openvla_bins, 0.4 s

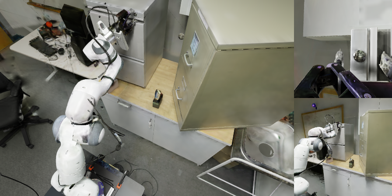R -74 -460 860, 70 -70 13, 13 30 95, 60. Camera 1104, 0 -57 -82

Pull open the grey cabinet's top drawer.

128 128 128 128 128 128 186
